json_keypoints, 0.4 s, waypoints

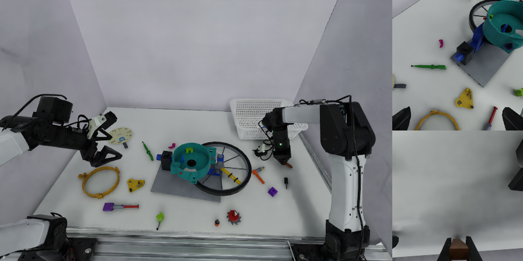R 367 -379 26, -10 -35 -93, 96 -29 0, 16. L 250 283 213, 44 -60 -67, -81 -59 0, 95. Camera -174 11 666, 75 0 -66, 2 -100 2
{"right": {"points": [378.6, -336.9, 138.2, 349.4, -373.5, 26.2, 384.0, -383.9, 26.4]}, "left": {"points": [197.4, 354.1, 293.8, 203.9, 248.8, 212.9, 296.5, 316.6, 213.4]}}

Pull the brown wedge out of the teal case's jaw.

{"right": {"points": [382.0, -332.5, 131.6, 355.2, -365.4, 18.1, 387.0, -375.2, 18.3]}, "left": {"points": [197.4, 354.3, 293.8, 203.9, 248.8, 213.0, 296.6, 316.5, 213.6]}}
